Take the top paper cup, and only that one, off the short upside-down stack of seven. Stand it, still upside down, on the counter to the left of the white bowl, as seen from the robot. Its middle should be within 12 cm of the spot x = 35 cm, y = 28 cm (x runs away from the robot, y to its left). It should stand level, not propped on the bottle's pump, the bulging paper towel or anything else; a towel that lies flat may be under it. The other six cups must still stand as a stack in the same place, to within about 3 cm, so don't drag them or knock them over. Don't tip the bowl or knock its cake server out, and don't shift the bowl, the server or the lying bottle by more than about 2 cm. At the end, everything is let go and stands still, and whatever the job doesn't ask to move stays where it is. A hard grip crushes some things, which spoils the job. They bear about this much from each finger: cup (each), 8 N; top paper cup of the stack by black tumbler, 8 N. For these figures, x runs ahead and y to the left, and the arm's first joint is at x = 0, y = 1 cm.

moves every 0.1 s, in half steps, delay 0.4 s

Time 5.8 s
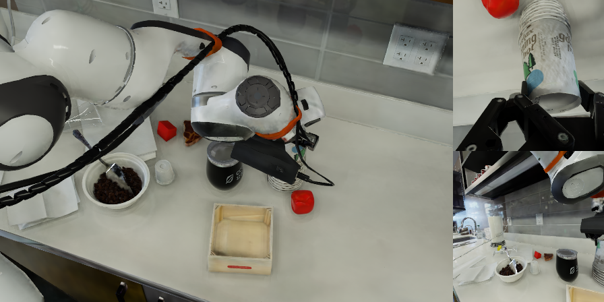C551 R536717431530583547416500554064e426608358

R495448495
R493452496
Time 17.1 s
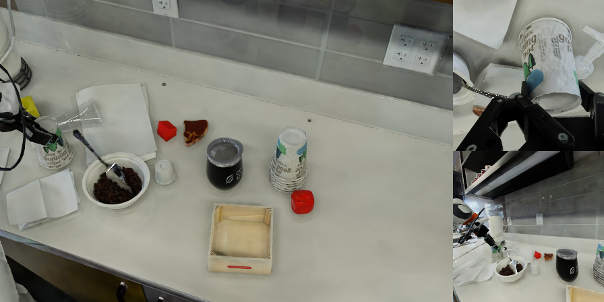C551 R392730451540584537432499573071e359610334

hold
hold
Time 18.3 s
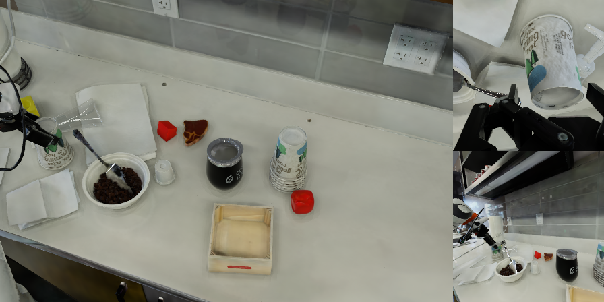C551 R393730451540584538432499573090e360610332

R488440489
R496472491497502495500
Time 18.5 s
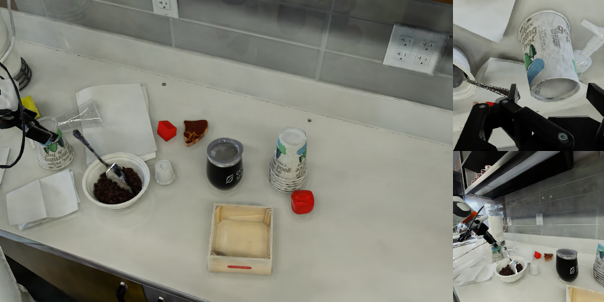C551 R392722450538584538432498573090e362609327

R502492490495502497500
R504498493495504497500
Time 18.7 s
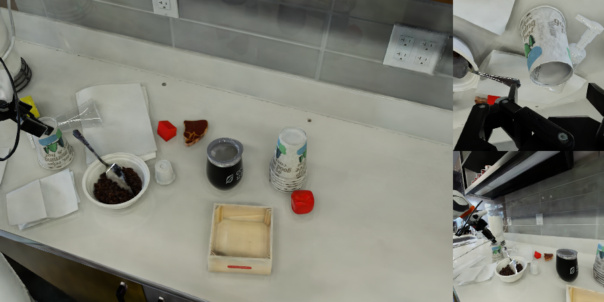C551 R391716450538584539431497573090e363609322

R504500493494504499500
R501496496
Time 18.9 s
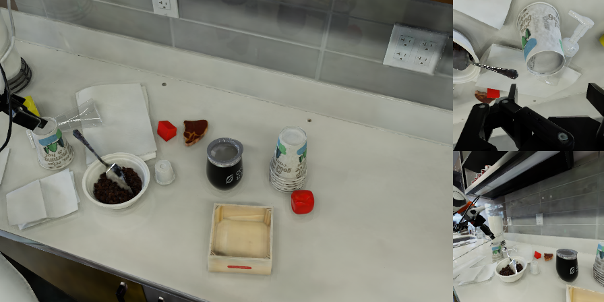C551 R390713450539583540431497572090e363609319

R500496500
R500496502
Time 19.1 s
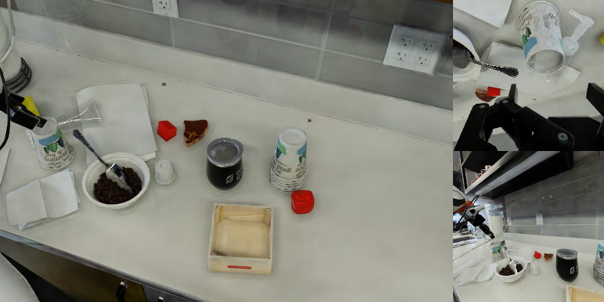C551 R390713449539583539432498573090e363610318

hold
hold
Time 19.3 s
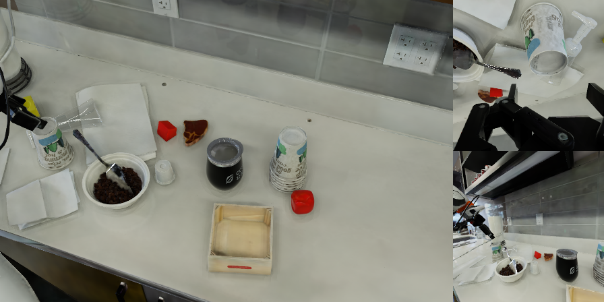C551 R390714448540584538432499573090e363610318

hold
hold
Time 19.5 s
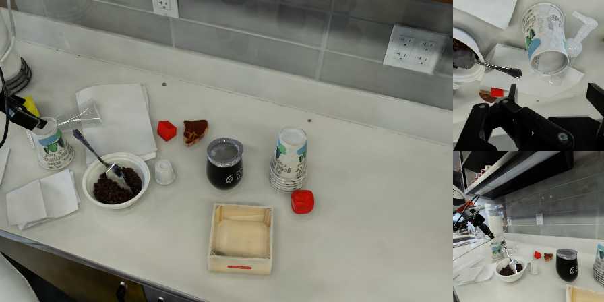C551 R390713448540584537432500574090e363610318

hold
hold
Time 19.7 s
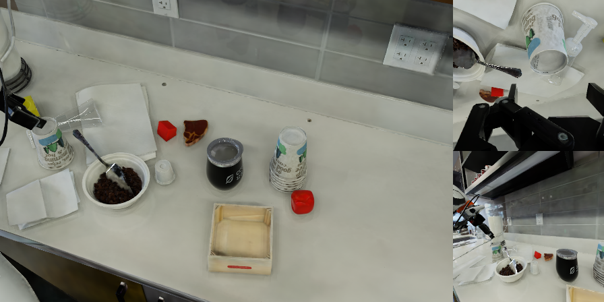C551 R390713449540584537432500574090e362610318

hold
hold
hold
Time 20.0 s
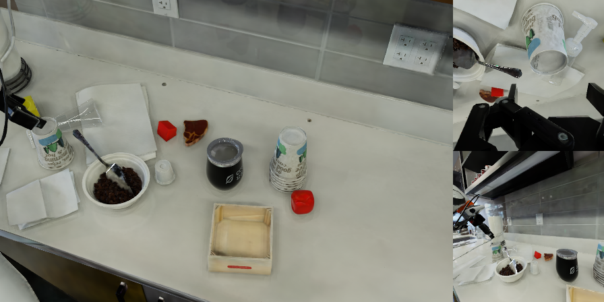C551 R390713448540584537432500574090e362610318

hold
hold
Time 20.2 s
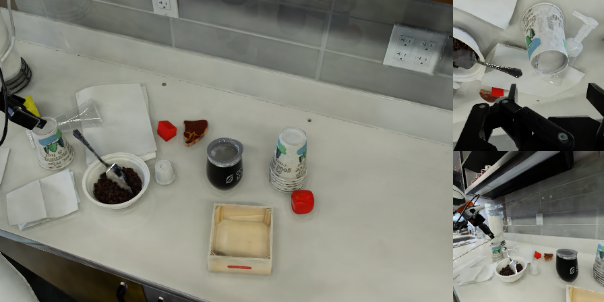C551 R390713449540584537432500574090e362610318

hold
hold
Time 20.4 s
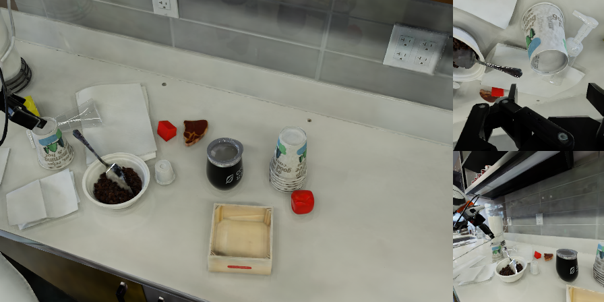C551 R390713449540584537432500574090e362610318

hold
hold
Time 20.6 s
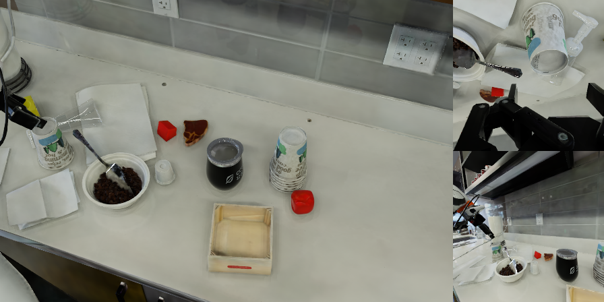C551 R390713449540584537432500574090e362610318

done
